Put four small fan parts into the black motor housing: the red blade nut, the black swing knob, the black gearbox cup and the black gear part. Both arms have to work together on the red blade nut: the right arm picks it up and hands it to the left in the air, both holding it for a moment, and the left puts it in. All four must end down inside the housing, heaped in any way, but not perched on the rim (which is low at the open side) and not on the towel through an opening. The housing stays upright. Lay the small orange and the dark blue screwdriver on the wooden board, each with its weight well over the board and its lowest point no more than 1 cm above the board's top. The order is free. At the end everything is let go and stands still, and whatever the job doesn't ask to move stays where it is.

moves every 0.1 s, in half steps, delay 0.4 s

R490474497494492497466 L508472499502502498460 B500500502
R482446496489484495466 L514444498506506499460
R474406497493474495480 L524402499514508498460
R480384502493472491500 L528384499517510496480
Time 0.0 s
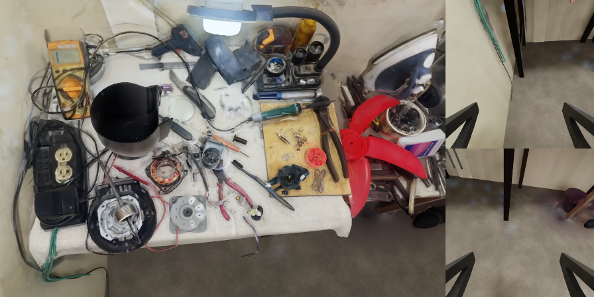C568 R590721194501555584599486507099e607696078 L454716180481549585598512515099e462697062

R481374506493472489500 L530374500519510496500
R469376506491470493500 L529376497516510498500
R473384503491470491500 L531376498518510498500
R476388501491470491500 L530368502520510498500
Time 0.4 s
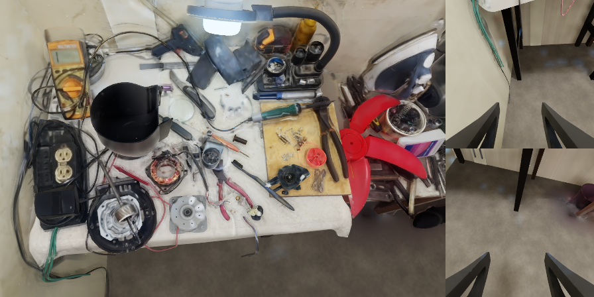C568 R584713189491567573596485525065e611694081 L458703180486546587599508511044e462697062

R476392499491470491500 L534368502518512498500
R474392501491470491500 L534368500520512498500
R476394499489472491500e585402599 L534370500520510498500
R476396499489472489500e634340611 L534374498518510498500
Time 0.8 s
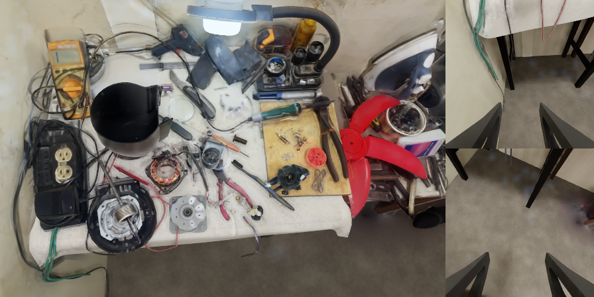C568 R577694187478577560586487549065e619688094 L463683179492541591600505506044e461696064

R495404495491468477500 L538372499519512496500
R487404494488470482500 L539372497519512496500
R473408491485470488500e546322582 L541374495519512494500
R478408495488470484500e529322572 L541374495519512496500
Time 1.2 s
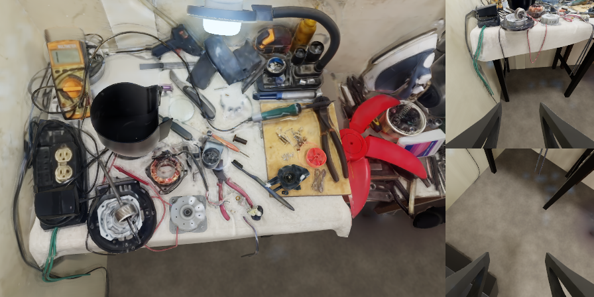C568 R569675185468584543573493568065e629672111 L469662179499533594600504500044e461695073

R494406501488476482500 L539378495519512496500
R486410500484476486500 L539378495519512496500
R495448505493488491500 L527422493512508497500
R512482518503504494500 L515462494508504499500
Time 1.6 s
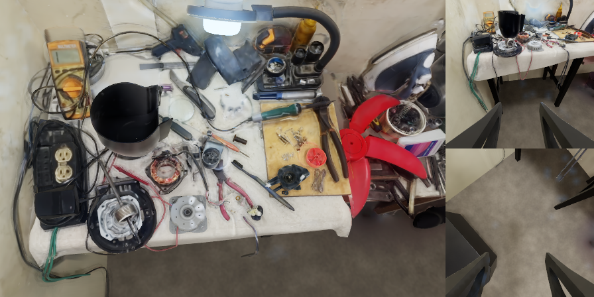C568 R563656181466591524552497585065e643638129 L475641178506526596600501493044e461691086

R512510503 L507492495
R510510501 L507496495
R510504503 L506496497
R510504503 L506496497
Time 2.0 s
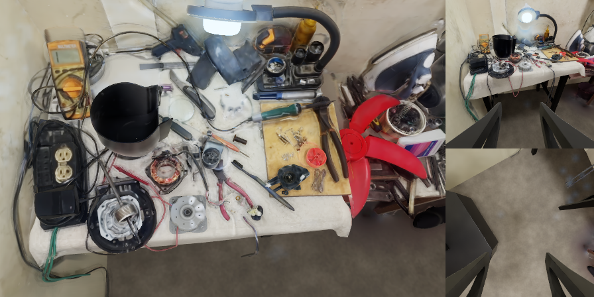C568 R560643181469594515541499591065e643617136 L479625178510518598599501489044e461686096

R508504503 L506498497
R504502500 L504498497
hold
hold
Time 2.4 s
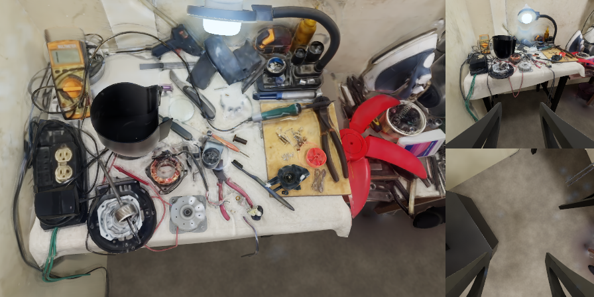C568 R561644181469594515542500591065e643617136 L480625178510518598599501489044e461686097

hold
B505498501
B509496501
B514494501
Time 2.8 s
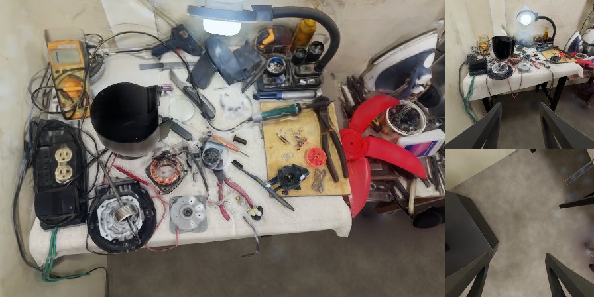C568 R561644181469594514543500590065e643617136 L480624178511517598599501489044e462686097

B517492502
B518492502
B519491502
B519491502
B519491502
B519491502
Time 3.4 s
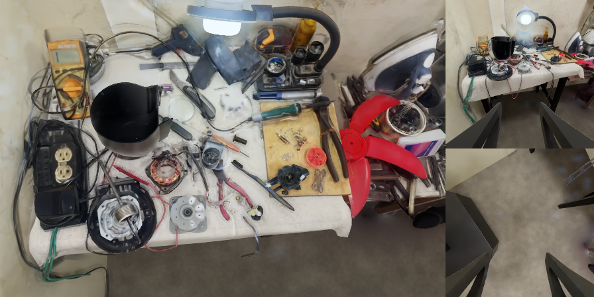C568 R562644185469594514543500590065e644617139 L481624181511517598599500489044e463686100

B518492502
B518492502
B518492502
B518491502
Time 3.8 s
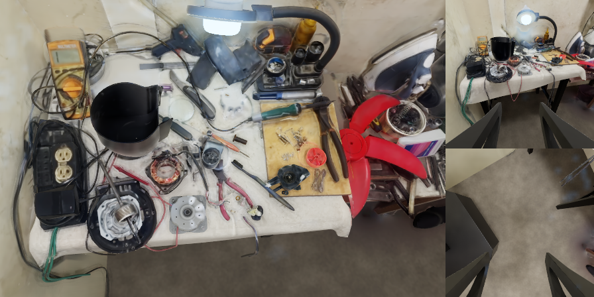C568 R563644190469594514542500591065e645617145 L482624186510517598599500489044e464686104

B518491502
B518491502
B519491502
B519491502
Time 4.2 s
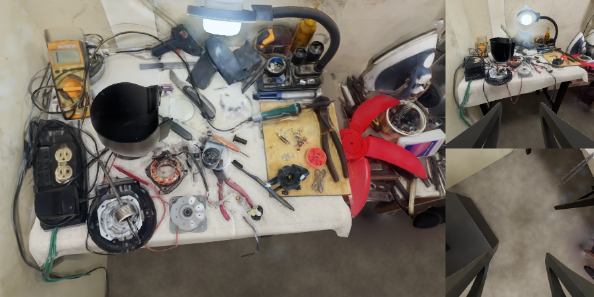C568 R563644195469594514542500591065e646617150 L482624190510517598599500490044e465686109

B519491502
B519491502
B518491502
B518492502
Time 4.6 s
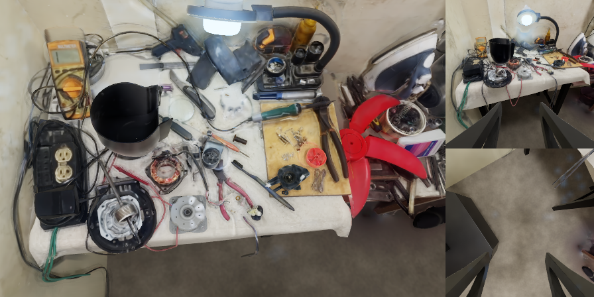C568 R564644199469594514542500591065e647617155 L483624195510517598600500490044e466686113

B518492502
B518492502
B518491502
B518491502
